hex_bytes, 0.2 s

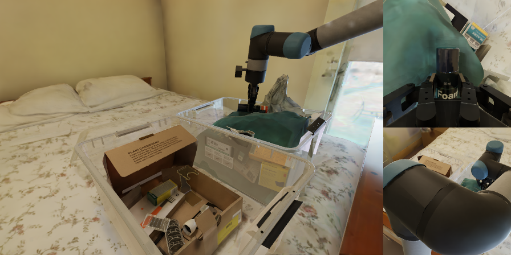R 247 249 759, 0 99 10, 23 -10 97, 32. Camera 453, -1 41 91, 100 2 0

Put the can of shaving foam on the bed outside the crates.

800800800800800800FEC
